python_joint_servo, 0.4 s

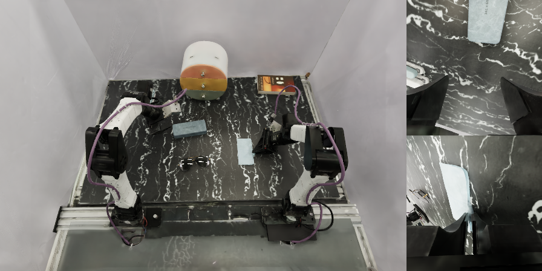R joints -5 101 47 -21 -42 10, 289 -213 16, 25 64 -73, -5 -75 -66, 8. L joints -7 104 83 -51 21 67, 391 224 104, 24 -39 -89, -96 -24 -16, 89. Camera -179 12 948, 51 2 -86, -1 -100 -2
right.servo_j([-0.088, 1.766, 0.821, -0.366, -0.725, 0.173])
right.gripper.move(0.008)
left.servo_j([-0.118, 1.820, 1.445, -0.885, 0.360, 1.174])
left.gripper.move(0.089)

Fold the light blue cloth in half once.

right.servo_j([-0.100, 1.757, 0.817, -0.370, -0.791, 0.132])
right.gripper.move(0.000)
